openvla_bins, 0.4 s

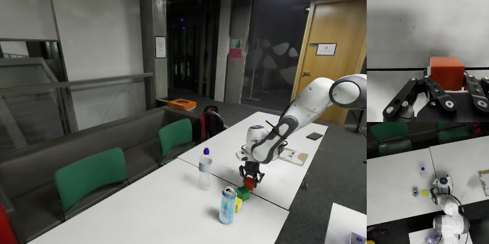R 368 345 1098, 2 94 34, 76 20 -61, 50. Camera 748, 1 -94 -35

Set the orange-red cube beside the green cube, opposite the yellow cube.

128 128 128 128 127 129 29
